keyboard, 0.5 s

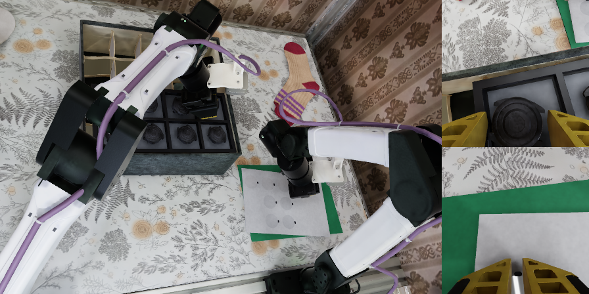R 523 704 328, 72 70 3, 5 -1 -100, 6. L 225 611 451, 64 76 5, 3 5 -100, 42. Camera 723, 33 82 46, 93 -38 0

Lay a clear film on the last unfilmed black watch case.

R> r14 s1 x6 L> d14 r24 w21 i10 e3 l4 x15
